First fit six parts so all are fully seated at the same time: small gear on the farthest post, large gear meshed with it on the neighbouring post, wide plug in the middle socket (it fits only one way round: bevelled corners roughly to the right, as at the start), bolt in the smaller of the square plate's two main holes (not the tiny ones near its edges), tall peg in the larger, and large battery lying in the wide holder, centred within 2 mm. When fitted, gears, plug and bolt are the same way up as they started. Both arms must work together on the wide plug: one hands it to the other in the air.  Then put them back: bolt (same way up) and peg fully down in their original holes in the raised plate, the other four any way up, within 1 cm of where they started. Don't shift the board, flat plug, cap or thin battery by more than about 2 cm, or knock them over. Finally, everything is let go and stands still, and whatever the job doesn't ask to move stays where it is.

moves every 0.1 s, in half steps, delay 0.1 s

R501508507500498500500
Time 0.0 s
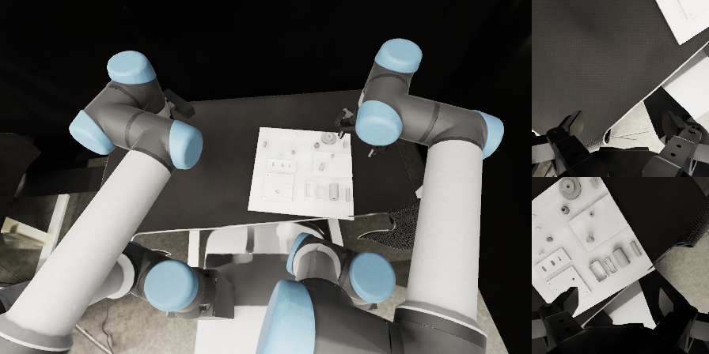C562 R558660358500600501578501437085 L432661353497600498577501436085

R501530527500490500500
R499566551500480500500
R497602571497470500500
R489630577497464500500
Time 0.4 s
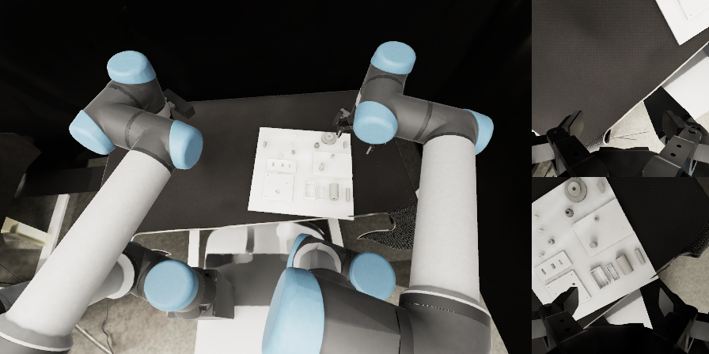C562 R558669367500600502584501446085 L432661353497600498577501436085

R481650576497458500500
R469662565497456500500
R463664550497456500500
R461656531496460501500
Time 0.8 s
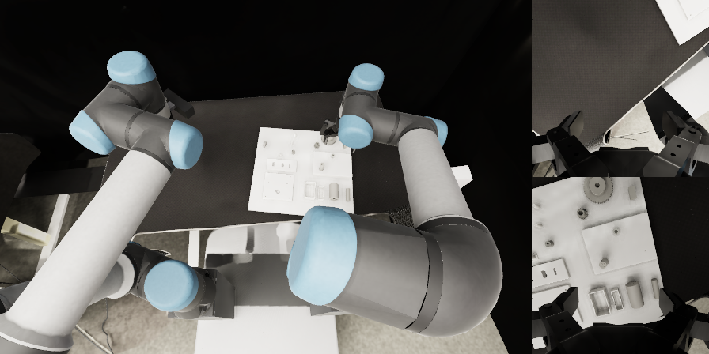C562 R554696380500600501595500470085 L432661353497600498577501436085

R464636516497464500500
R468606505497472500500
R478568497498482501500
R488532494498492501500
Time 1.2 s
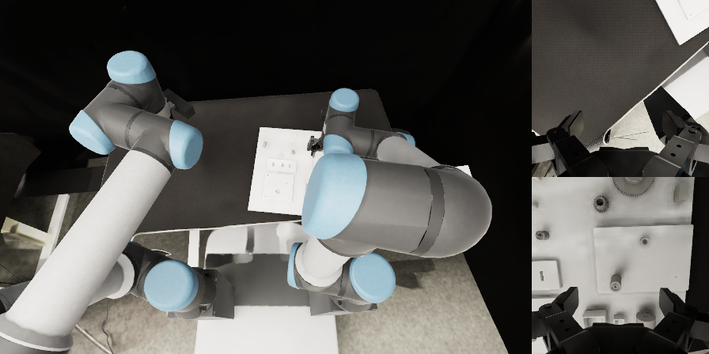C562 R549715383500600501599500487085 L432661353497600498577501436085

R495512494
R498506494
R499506493
R498506491
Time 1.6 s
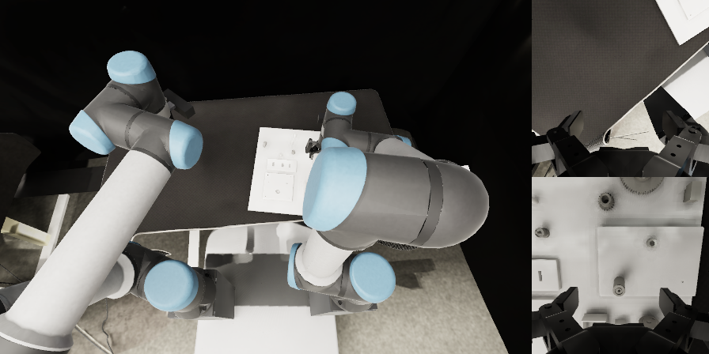C562 R548717384500600501599500489085 L432661353497600498577501436085

R498506494
R499502496
hold
hold
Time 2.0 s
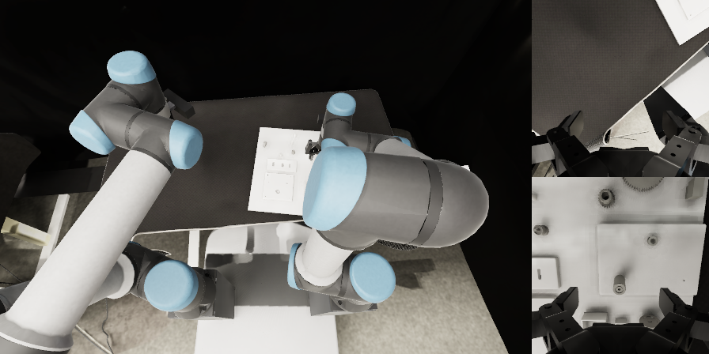C562 R548718383500600501599500489085 L432661353497600498577501436085

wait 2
R500516500
R499546496
R499560493499498498500
R501540494
R499512498
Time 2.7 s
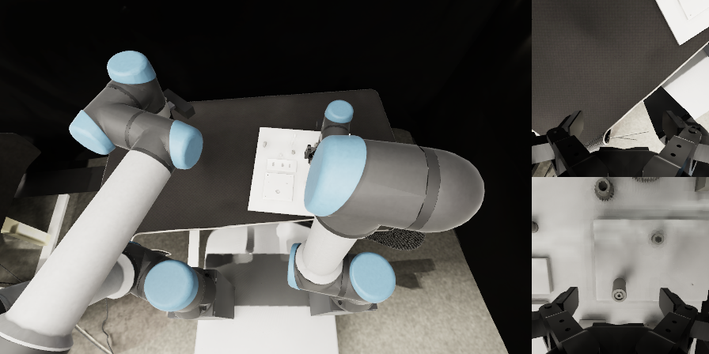C562 R548725382500600500599500490085 L432661353497600498577501436085

hold
hold
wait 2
R501500502500500500460
R501500502500500500460
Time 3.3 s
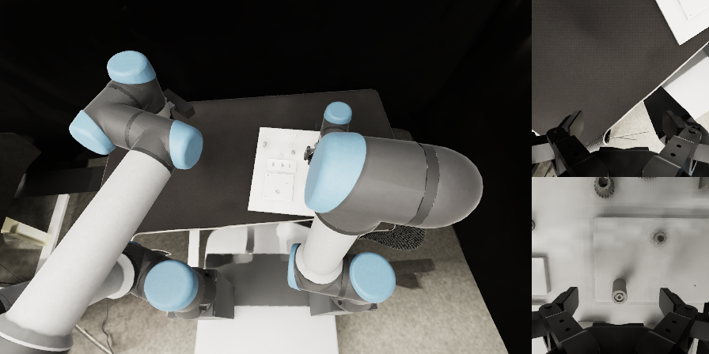C562 R548726382501600500599499490084 L432661353497600498577501436085

R500500500500500500460
R500498500500500500460
R500498500500500500460
R501500502500500500460
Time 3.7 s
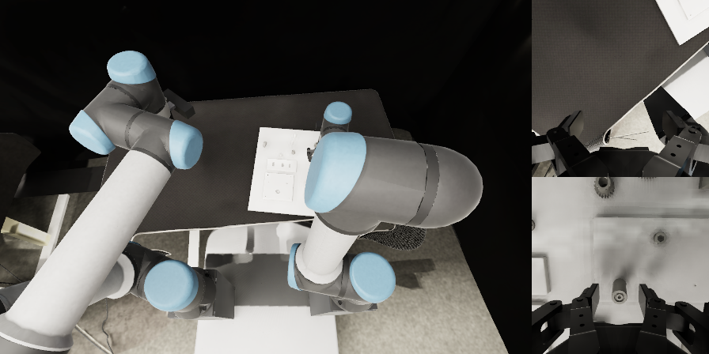C562 R548726382501600500599499490036 L432661353497600498577501436085

R501500502500500500471
R501500502500500500485
R500500500500500500485
R500500500501500502485
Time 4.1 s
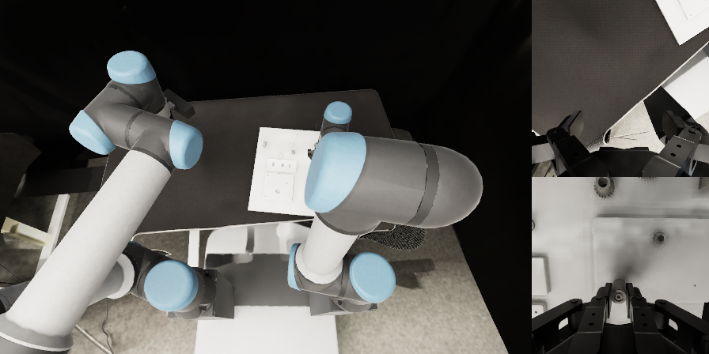C562 R548726382501600500600499490015 L432661353497600498577501436085

R500496503
R501494504
R500488503
R500482503
R500472503
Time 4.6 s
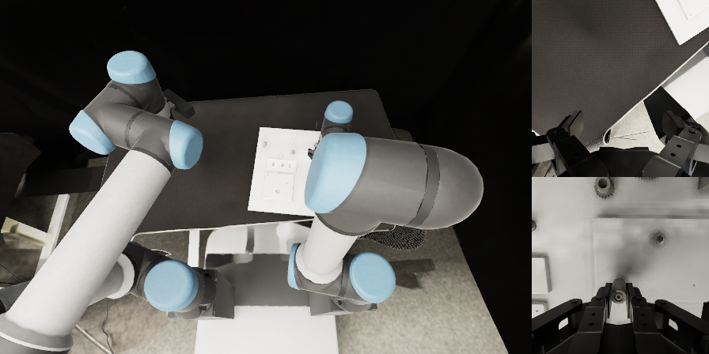C562 R548725382500600500600500490015 L432661353497600498577501436085

R500468503
R500468503
R500480503
R500492500
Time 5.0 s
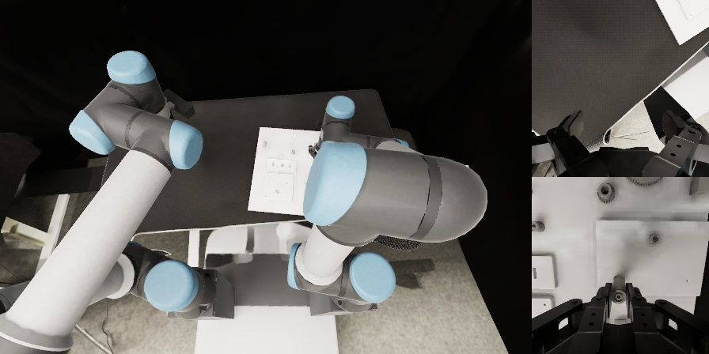C562 R548720382500600500600500490015 L432661353497600498577501436085

R500498500
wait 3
R478500494
R423504474
R359508443
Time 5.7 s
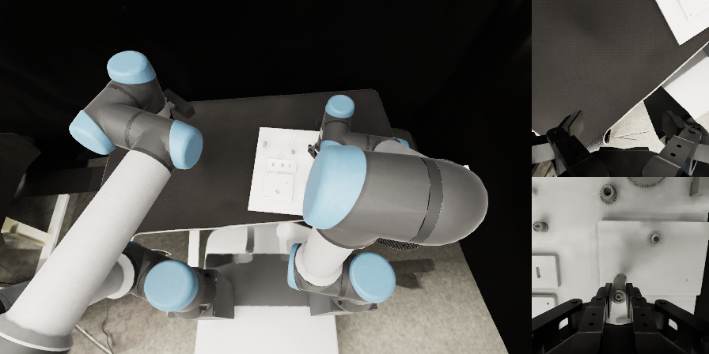C562 R545719382500600500599500490015 L432661353497600498577501436085

R317510409
R316512388
R346512387
R401508415
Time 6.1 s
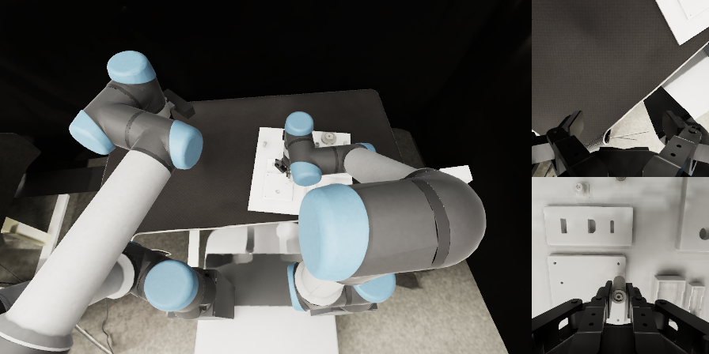C562 R515721366500600500600500490015 L432661353497600498577501436085

R457504458
R490502487
hold
hold
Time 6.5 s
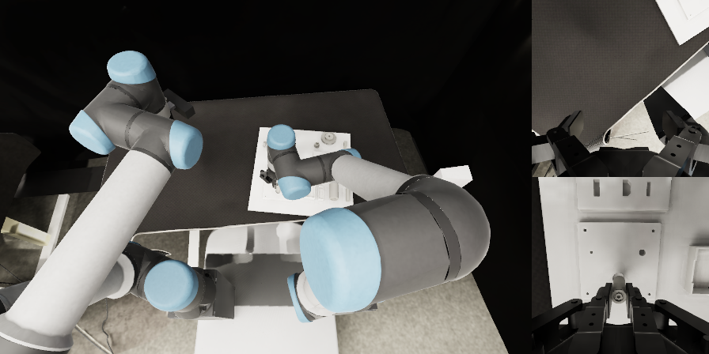C562 R506722358500600500600500490015 L432661353497600498577501436085

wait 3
R500504500
R500506500
R500506500
R499506498
R499506498
R499508498
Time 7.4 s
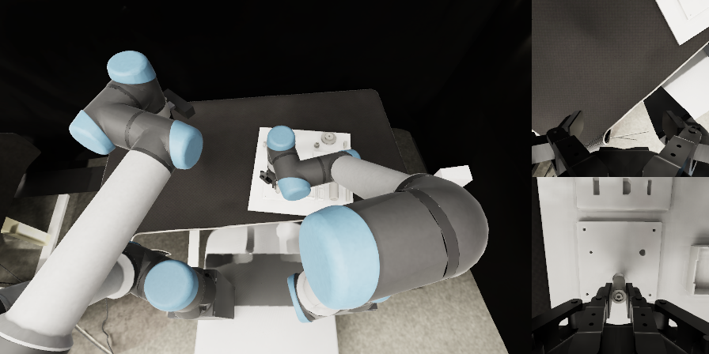C562 R506723358500600500600500490015 L432661353497600498577501436085

R500506500
R502506499
R502506499
R502506499
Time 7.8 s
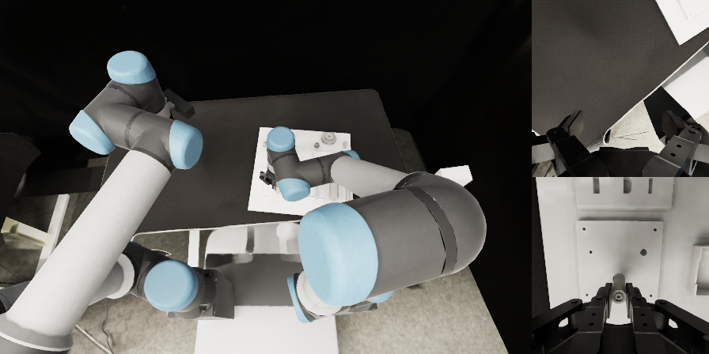C562 R506723358500600500600500490015 L432661353497600498577501436085

R501506502
R501506502
R500508500
R502506499
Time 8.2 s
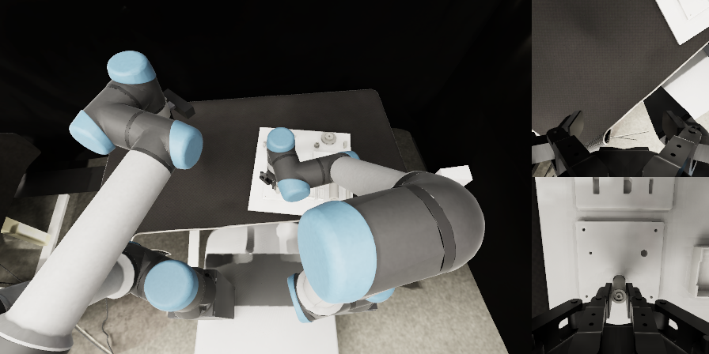C562 R506724358500600501600500490015 L432661353497600498577501436085

R502506496
R502506496
R502506496
R502506496
R501504494
R501504494
R502506496
R502506496
R502506496
R501504494
R501504494
R501504494
R501506494
R501508494
R501508494
R501508494
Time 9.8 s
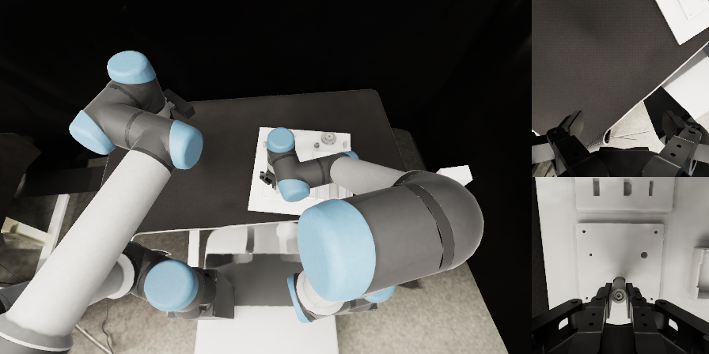C562 R506724359500600502599500490015 L432661353497600498577501436085

R502506493
R502506493
R502506493
R501506494
R501506494
R502506493
R502506493
R501506494
R501506494
R502506493
R502506493
R501500494
R501488494
R501482494
R500486497
R500494500
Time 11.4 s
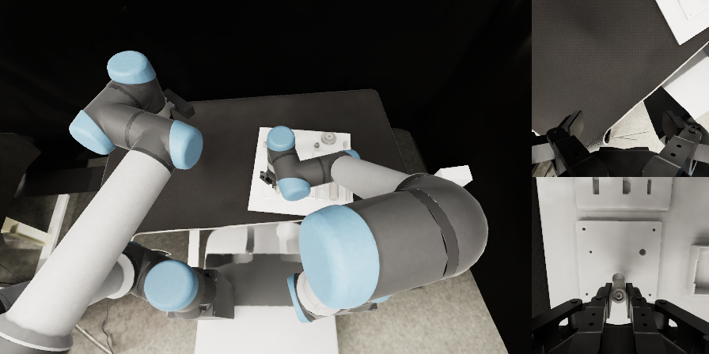C562 R506722358500600500600500490015 L432661353497600498577501436085

hold
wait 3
R500500503507500499490
R500500503522500496490
R498500501528500496490
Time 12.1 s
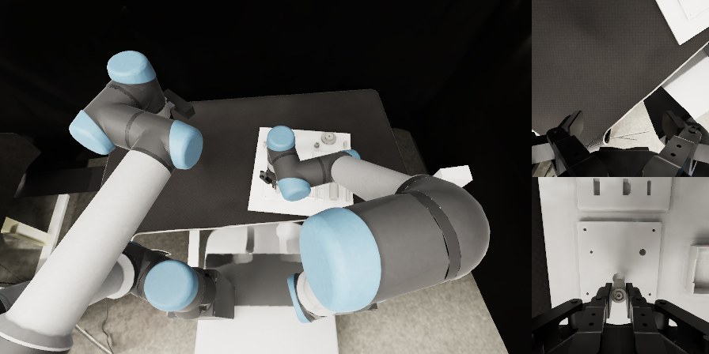C562 R506722358500600503600500490015 L432661353497600498577501436085

R500500500519500498490
hold
hold
hold
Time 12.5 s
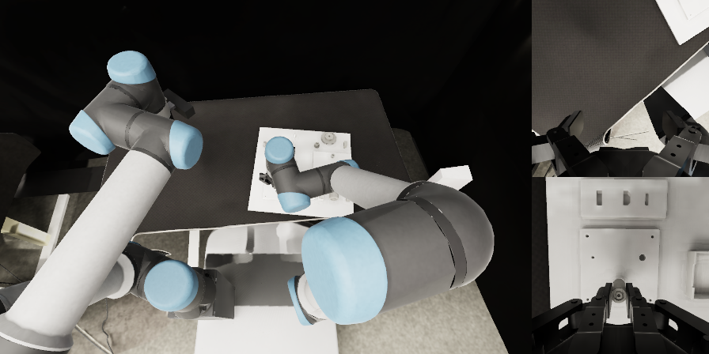C562 R506722358502599513600500490015 L432661353497600498577501436085

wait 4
R499502498
R499504498
R500506500
R502508499
R502508499
R502508499
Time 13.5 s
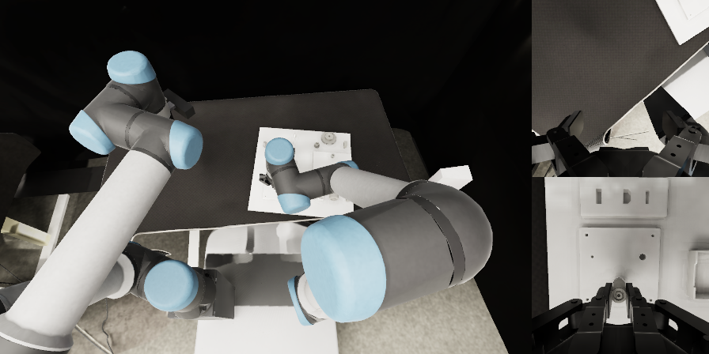C562 R506723358502599514600500490015 L432661353497600498577501436085

R500506500
R500506500
R500506500
R502508499
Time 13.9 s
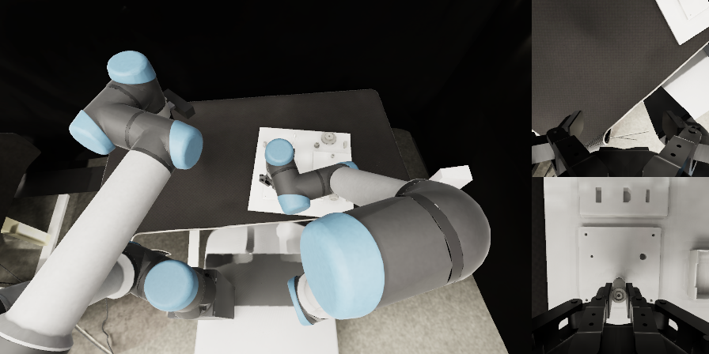C562 R505723358502599514600500490015 L432661353497600498577501436085

R502508499
R502506499
R500506500
R500506500
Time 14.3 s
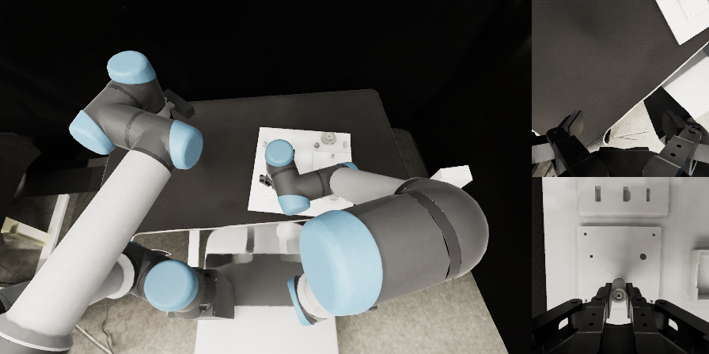C562 R506724358502599514600500490015 L432661353497600498577501436085

R500506500
R502504499
R502504499
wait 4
R500504500
R500504500
hold
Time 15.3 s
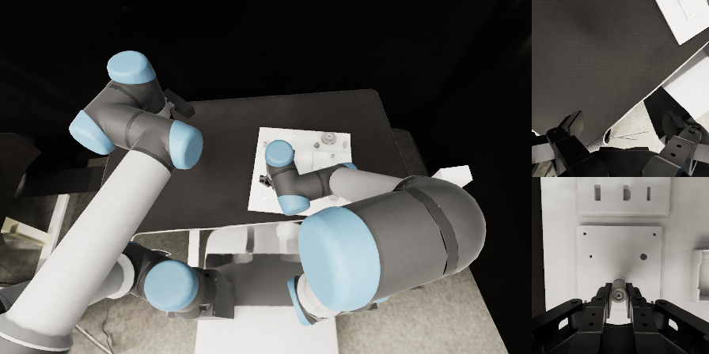C562 R506725358502599513600500490015 L432661353497600498577501436085

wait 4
R500502497
R500504497
R500506497
R499508498
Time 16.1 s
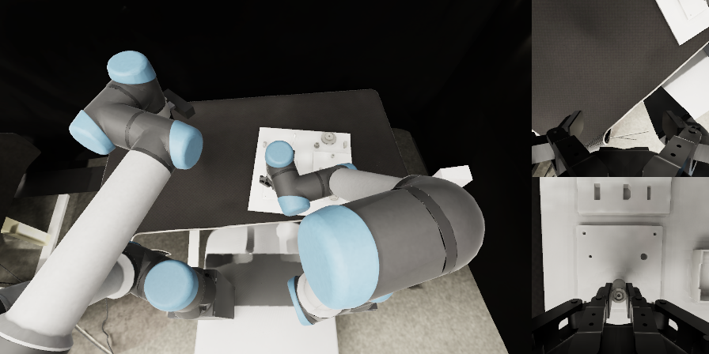C562 R506726358502599514600500490015 L432661353497600498577501436085

R499506498
hold
R500500500
R500500500
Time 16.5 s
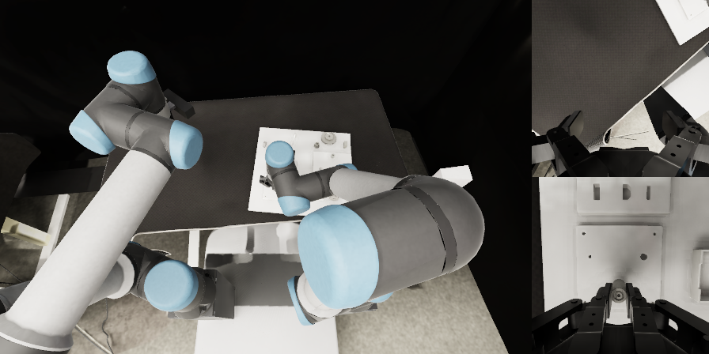C562 R506726358502599513599500490015 L432661353497600498577501436085

hold
hold
hold
hold
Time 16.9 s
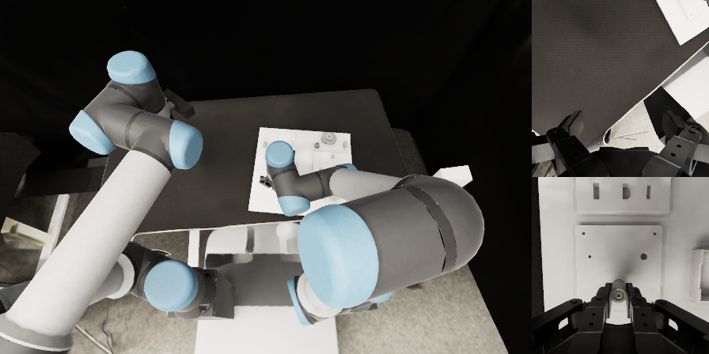C562 R506726358502599513599500490015 L432661353497600498577501436085

R498498501500500500514
R498498501500500500511
R498498501500500500511
hold
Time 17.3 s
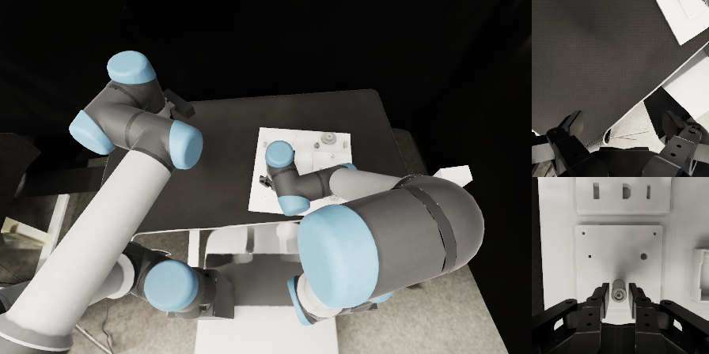C562 R506726358502599513599500490025 L432661353497600498577501436085

R498486501501500502518
R500474500501500502518
R500466500500500500518
R500466500500498500505
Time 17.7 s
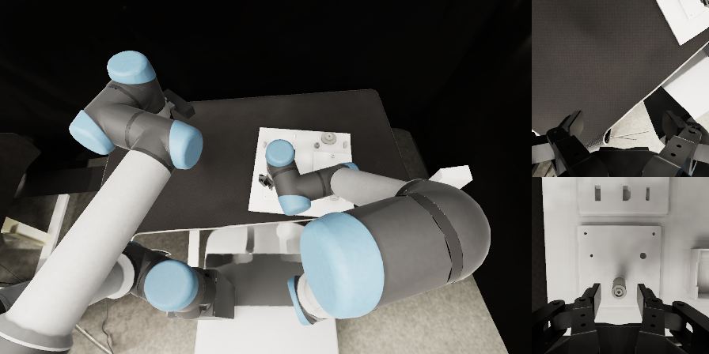C562 R506722357501599513599500490045 L432661353497600498577501436085

R498466501
R498472501
R500484503
R500494503
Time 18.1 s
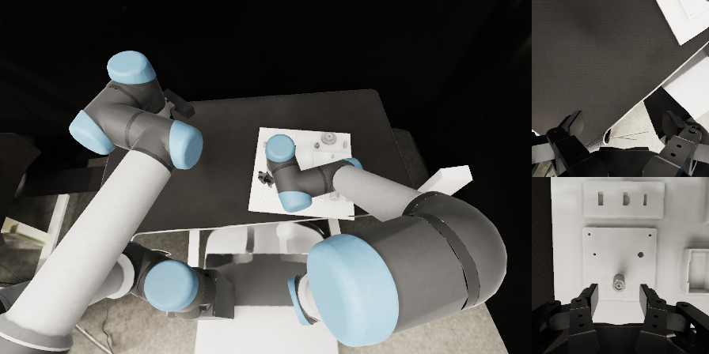C562 R506718357501599513600500491045 L432661353497600498577501436085

hold
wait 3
R512500506
R547504511498500497500
R594508520495502497500
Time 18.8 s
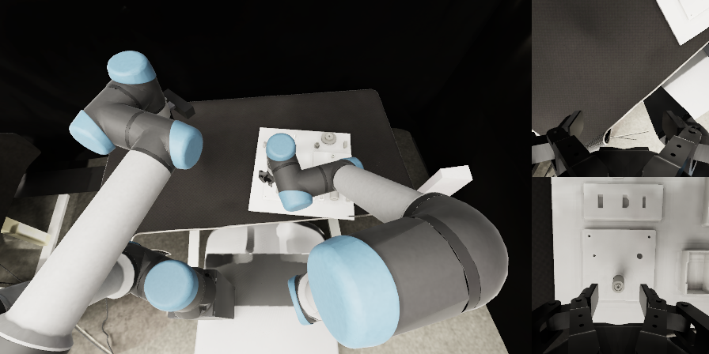C562 R508718359501599513600500491045 L432661353497600498577501436085

R637514520489502496500
R659516512486502498500
R667518496486500501500
R659518482487500503500
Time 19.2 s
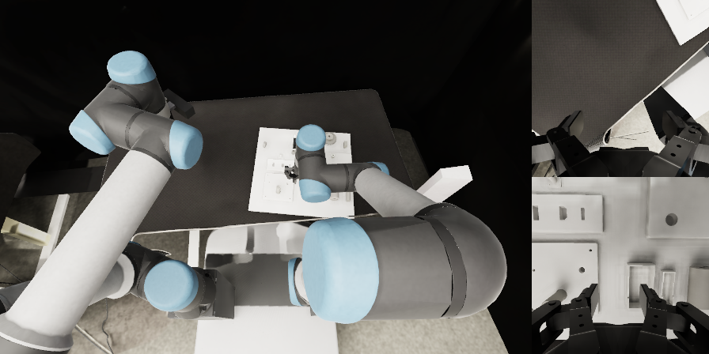C562 R535720362503600506599497490045 L432661353497600498577501436085

R639518473490500503500
R605516472491500505500
R564512475495500504500
R527506486
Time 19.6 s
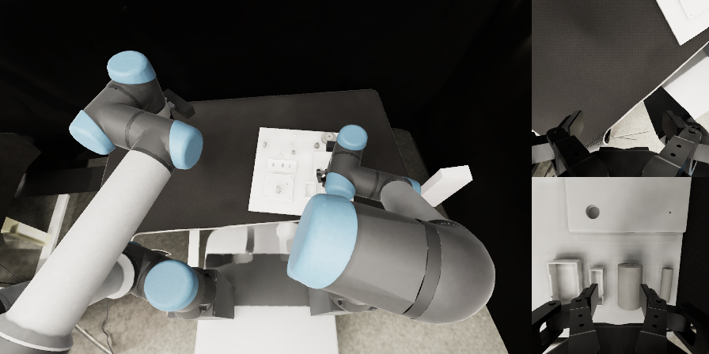C562 R557722358501600500600499490045 L432661353497600498577501436085

R505504493
R498502497
R498502497
R498504497
R498504497
hold
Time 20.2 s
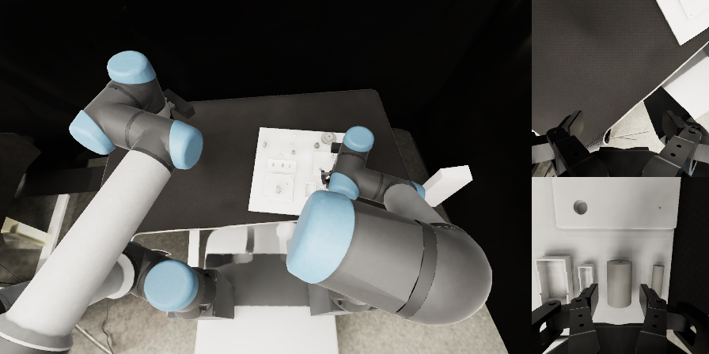C562 R558722357501600500600499490045 L432661353497600498577501436085

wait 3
R502512499
R502536499
R502544499
R502530499
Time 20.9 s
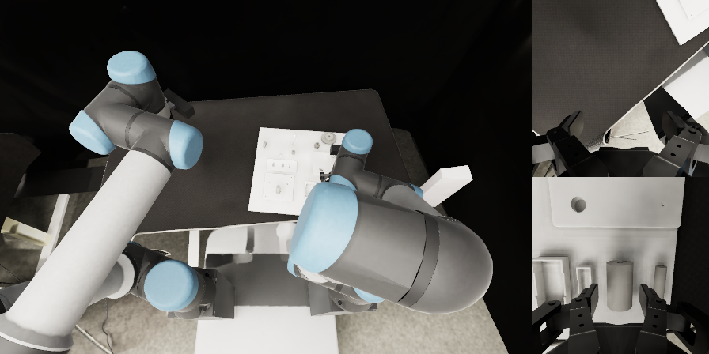C562 R557726357501600500600499490045 L432661353497600498577501436085

R502508499
hold
hold
hold
R500500500500500500460
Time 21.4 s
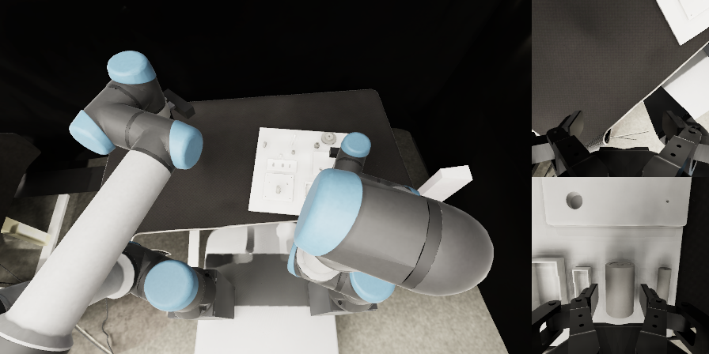C562 R557728357501600500600499490045 L432661353497600498577501436085

R500500500500500500460
R500500500500500500460
R500498500500500500470
R501498502500500500470
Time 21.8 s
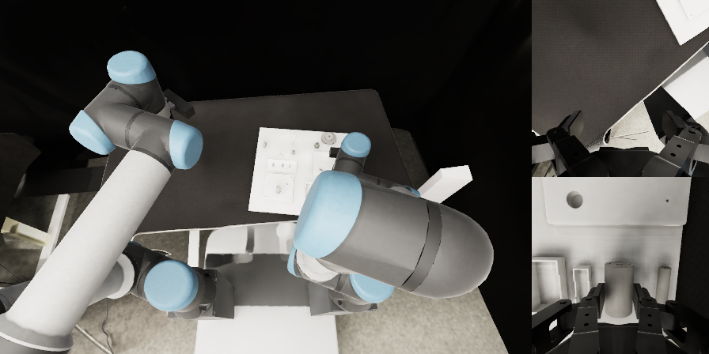C562 R557728356501600500600499490030 L432661353497600498577501436085

R501498502500500500470
R501494502
R502490503
R502478503
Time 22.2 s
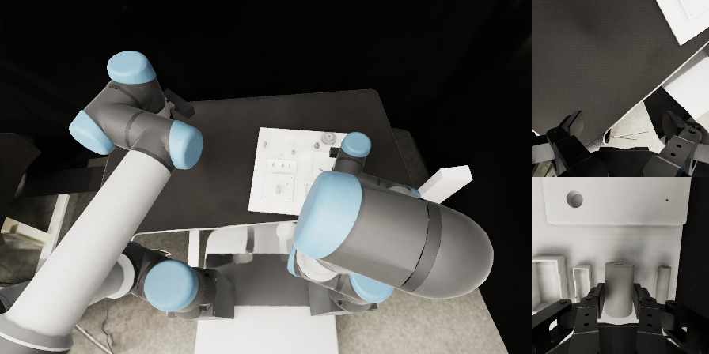C562 R557728356501600500600499490030 L432661353497600498577501436085

R502470503
R501464504
R501464504
R501470504
